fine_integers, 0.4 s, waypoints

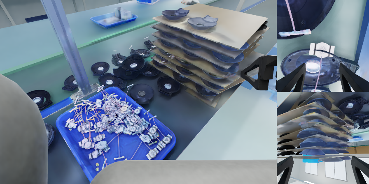R 324 -243 262, 77 4 -63, -3 100 4, 89. L 293 673 30, -14 22 -97, -84 -54 0, 52. Base. Camera 64 60 466, 70 -1 -72, 0 -100 0
32364,-24347,26185,-132,22557,552,8906,29331,67307,3000,-26309,14342,3435,5197,0,0,0

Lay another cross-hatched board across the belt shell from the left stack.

32364,-24347,26185,-132,22557,551,8904,29530,67106,3000,-26135,14456,3573,3701,0,0,1
